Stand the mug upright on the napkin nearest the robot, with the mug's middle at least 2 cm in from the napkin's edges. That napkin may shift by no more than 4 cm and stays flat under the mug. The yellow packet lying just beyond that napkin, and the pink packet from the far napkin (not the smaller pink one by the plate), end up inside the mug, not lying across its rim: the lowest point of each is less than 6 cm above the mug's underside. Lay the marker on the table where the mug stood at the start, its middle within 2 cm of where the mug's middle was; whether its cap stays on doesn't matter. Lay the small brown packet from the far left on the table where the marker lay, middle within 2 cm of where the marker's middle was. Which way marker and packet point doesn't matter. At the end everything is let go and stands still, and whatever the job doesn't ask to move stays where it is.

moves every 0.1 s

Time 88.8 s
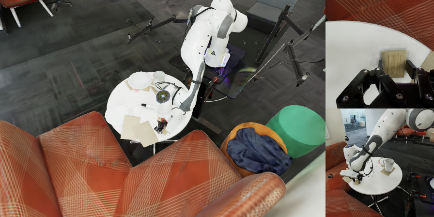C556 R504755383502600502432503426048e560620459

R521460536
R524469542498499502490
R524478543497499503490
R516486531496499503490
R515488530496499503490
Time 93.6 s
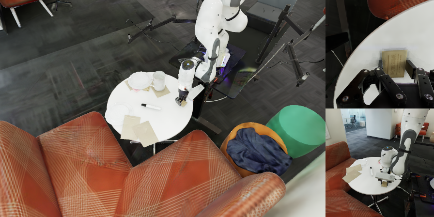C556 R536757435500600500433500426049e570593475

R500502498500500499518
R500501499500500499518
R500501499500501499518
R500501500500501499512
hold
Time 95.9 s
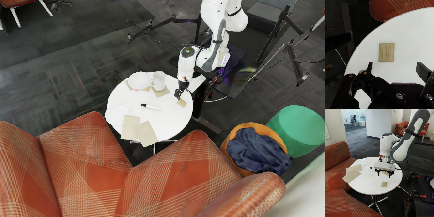C556 R535735433502600500434501425085e580581491

R503496507
R503495504
R502495502
R501496501
R500498501
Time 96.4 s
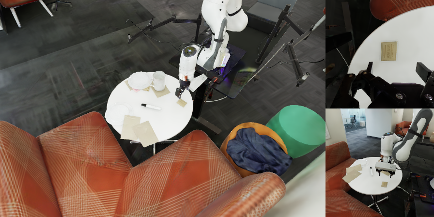C556 R536734435500600500433500426085e581580492

hold
hold
hold
R499501499
R499501499
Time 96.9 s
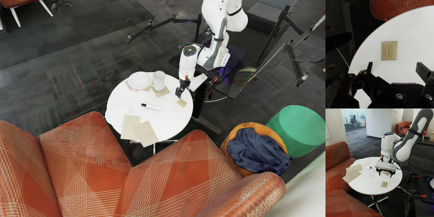C556 R536734435500600500433500426085e582580492

R499501499
R499501499
R499501499
R499501499
R499501499
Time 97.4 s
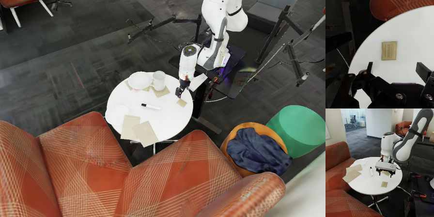C556 R536734435500600500433500426085e582580492

R499501499
R499501499
R499501499
R499501499
R499501499
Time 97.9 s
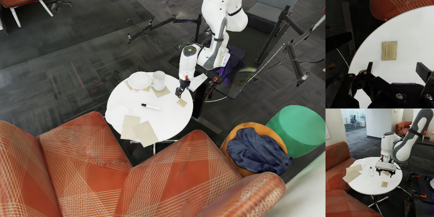C556 R536734435500600500433500426085e582580492

R499501499
R499501499
R499501499
R499501499
done
